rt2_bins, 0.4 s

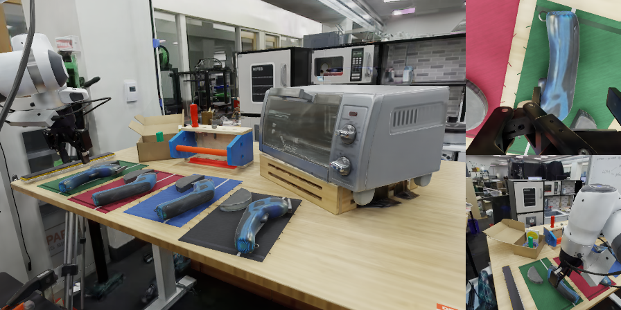R 437 432 73, 17 5 -98, -24 97 1, 67. Camera -16 -410 305, 81 52 -28, 53 -85 -5

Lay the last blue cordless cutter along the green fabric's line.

0 128 128 164 128 128 128 0
